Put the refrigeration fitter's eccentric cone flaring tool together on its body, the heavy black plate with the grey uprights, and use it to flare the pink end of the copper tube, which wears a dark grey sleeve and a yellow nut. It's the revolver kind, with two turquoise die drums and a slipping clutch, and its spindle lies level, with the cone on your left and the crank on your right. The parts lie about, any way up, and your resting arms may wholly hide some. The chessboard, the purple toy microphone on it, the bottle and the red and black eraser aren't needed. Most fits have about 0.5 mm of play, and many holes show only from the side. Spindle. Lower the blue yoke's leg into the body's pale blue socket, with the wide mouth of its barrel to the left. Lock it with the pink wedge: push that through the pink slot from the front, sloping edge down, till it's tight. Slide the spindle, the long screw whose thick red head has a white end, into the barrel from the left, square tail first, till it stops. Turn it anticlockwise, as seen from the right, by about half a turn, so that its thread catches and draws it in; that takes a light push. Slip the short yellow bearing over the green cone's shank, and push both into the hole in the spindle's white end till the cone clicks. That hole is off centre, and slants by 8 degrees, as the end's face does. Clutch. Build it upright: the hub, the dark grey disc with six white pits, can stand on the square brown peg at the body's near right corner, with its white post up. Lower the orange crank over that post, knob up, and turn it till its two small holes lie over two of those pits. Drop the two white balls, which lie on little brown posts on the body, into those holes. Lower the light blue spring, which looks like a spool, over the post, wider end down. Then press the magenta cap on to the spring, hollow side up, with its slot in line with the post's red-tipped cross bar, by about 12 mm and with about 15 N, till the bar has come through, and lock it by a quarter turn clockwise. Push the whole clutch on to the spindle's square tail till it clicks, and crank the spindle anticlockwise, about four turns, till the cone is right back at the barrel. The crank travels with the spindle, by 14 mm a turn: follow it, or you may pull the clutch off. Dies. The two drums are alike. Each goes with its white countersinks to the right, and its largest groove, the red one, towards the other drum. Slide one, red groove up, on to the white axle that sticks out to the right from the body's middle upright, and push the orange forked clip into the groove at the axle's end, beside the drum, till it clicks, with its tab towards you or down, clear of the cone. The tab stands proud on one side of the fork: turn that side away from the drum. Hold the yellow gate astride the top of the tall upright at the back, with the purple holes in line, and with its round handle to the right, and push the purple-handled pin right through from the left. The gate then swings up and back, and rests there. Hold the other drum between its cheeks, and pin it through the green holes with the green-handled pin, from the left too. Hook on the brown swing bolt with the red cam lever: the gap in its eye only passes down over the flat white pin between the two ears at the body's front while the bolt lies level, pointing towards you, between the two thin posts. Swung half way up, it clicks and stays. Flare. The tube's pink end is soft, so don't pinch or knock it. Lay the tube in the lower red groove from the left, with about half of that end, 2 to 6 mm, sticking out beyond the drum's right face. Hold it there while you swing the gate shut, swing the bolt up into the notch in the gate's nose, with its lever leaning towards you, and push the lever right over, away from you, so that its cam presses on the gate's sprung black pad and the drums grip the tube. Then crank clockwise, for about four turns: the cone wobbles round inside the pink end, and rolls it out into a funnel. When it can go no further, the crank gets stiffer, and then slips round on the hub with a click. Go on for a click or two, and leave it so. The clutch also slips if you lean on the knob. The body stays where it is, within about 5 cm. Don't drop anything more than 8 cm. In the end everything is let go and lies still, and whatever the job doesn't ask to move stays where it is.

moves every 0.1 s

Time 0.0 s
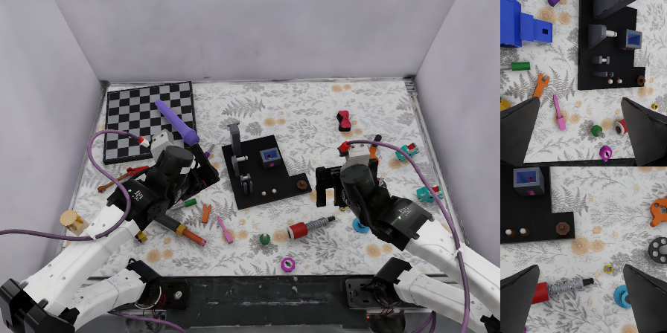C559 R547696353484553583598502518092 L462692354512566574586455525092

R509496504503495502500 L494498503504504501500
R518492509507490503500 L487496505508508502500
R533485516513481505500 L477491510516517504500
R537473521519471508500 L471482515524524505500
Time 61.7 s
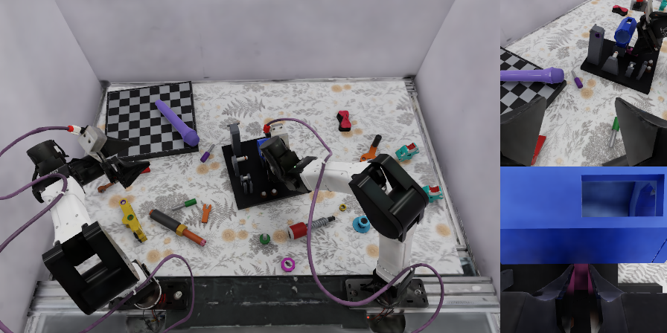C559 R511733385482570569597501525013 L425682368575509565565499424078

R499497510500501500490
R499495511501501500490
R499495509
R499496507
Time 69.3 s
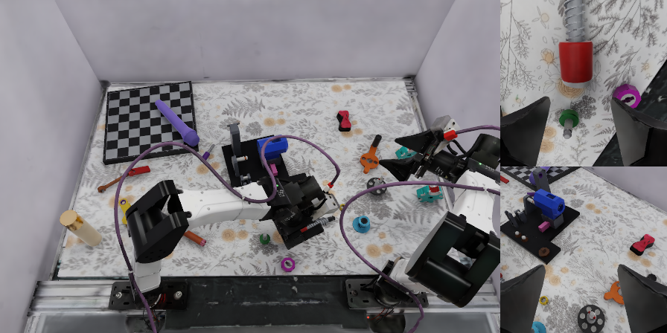C559 R581684369423508563563502578079 L521726332535593514538500407070

R501496501 L505500504
R501493501 L502502502
R501494502 L500501500
R501496501
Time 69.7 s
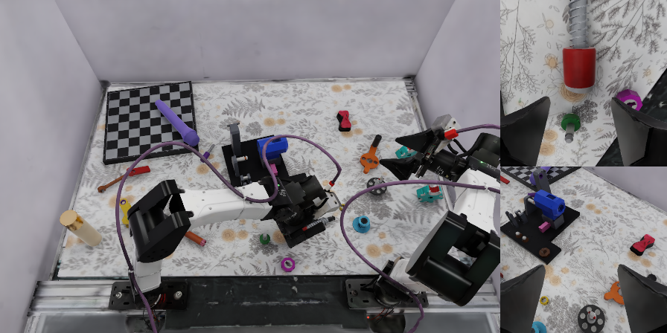C559 R581683369422508563563502578079 L522726332535592515538501408070

R500498500
hold
hold
hold
hold
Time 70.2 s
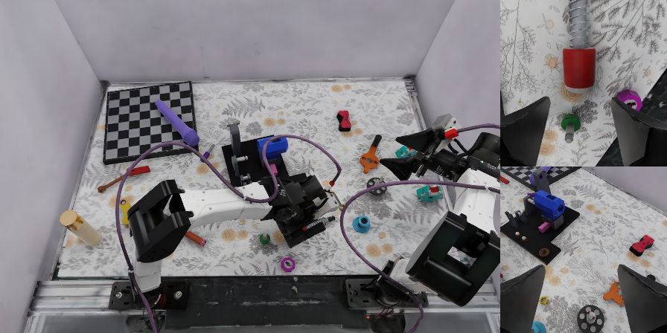C559 R581682369422508563563501578079 L522726332535592516539501408070

hold
hold
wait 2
L502509503499499500500
L504516506
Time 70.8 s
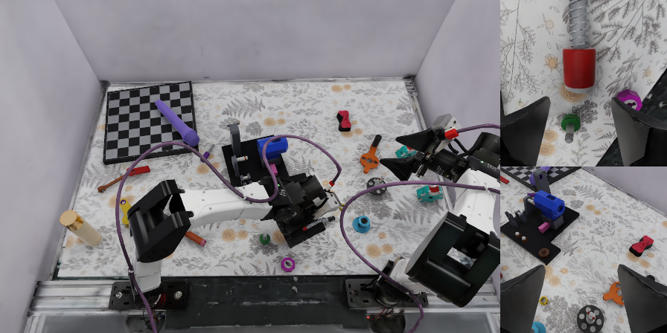C559 R581682369423508563563501578079 L522726333535592516539501408070

L505517506
L505520506
L505518505
L505516505
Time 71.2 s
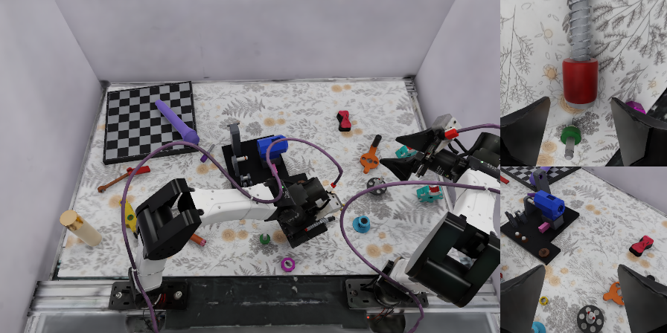C559 R581682369423508563563501578079 L524731334535592516539501408070

L504515504
L501512503
L501511503
L501512503
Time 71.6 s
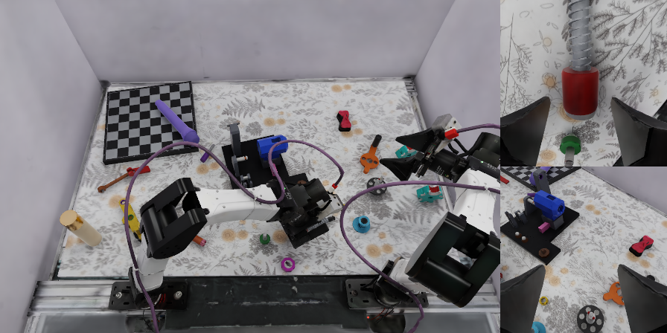C559 R581682369423508563563501578079 L526733334536592516539501408070

L501514503
L500515503
L500512502
L499508502
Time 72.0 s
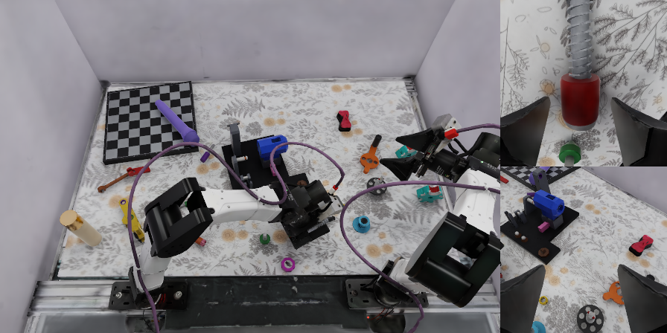C559 R581682369423509563563501578079 L527736335535592516539501408070

L498506502
L498506501
L497506501
L497506501
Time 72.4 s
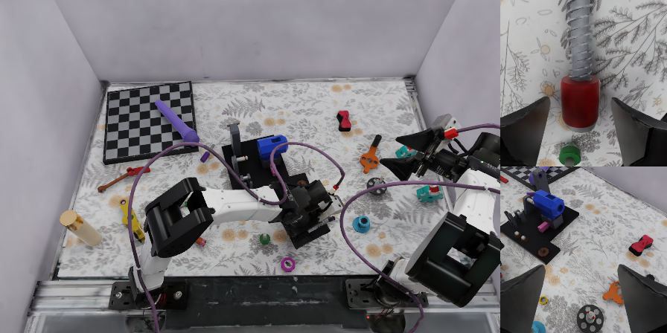C559 R581682369423509563563501578079 L527736335536592516539501408070

L497506501
L496505500
L497504500
L497502499
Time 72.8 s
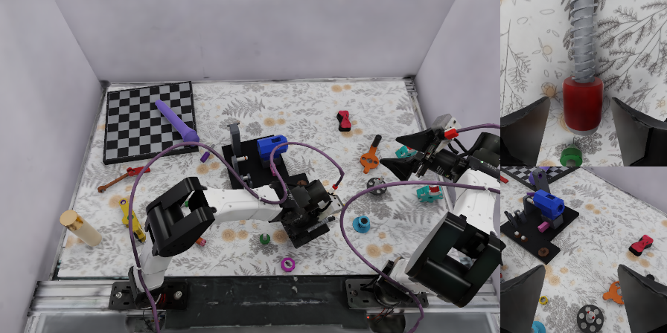C559 R581682369423509563563501578079 L527737336535592516539501408070

L498502498
L498502498
hold
hold
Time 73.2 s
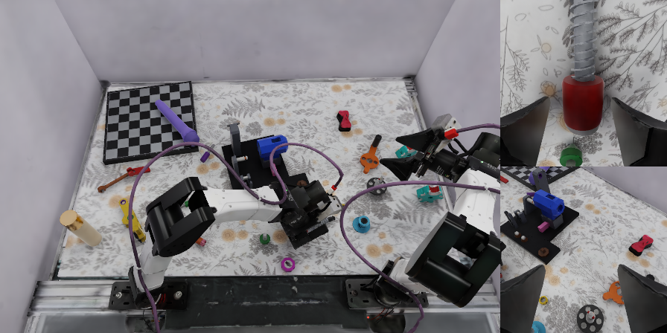C559 R581682369423509563563501578079 L526737335535592516539501408070

hold
hold
L501499500500499500460
L500499500500499500460
L500499500500499500468
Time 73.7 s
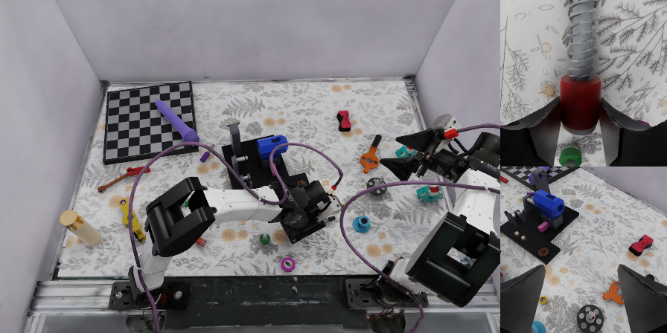C559 R581682369423509563563501578079 L526737335535592516540501408040

L500499500501500500486
L500499500501500500486
L500499500501500500486
L500491500
L500484500
L500471500
L500458499
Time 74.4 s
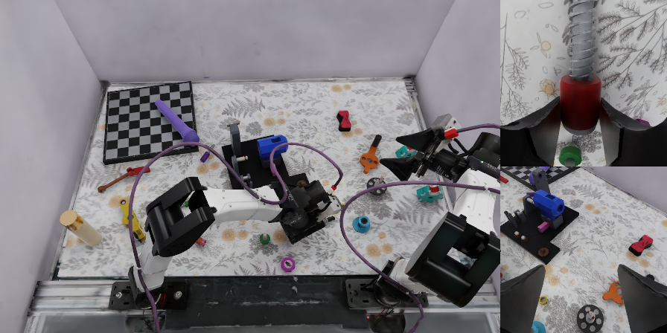C559 R581682369423509563563501578079 L525737335533593515540500408040

L500450500
L504444501501500497490
L505451502502500495490
L505459502502500495490
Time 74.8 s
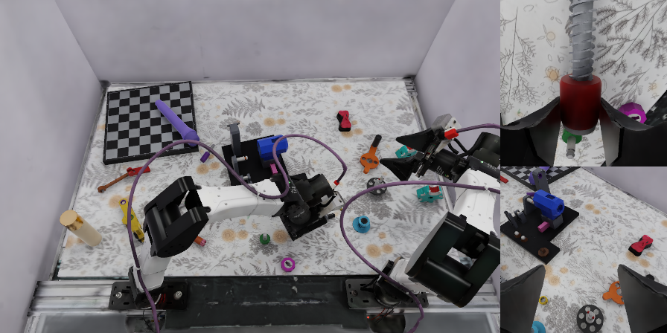C559 R581682369423509563563500578079 L525730335531594514540500408040

L504469501503500495490
L505473502503500495490
L507473503503500494490
L508473503503500494490
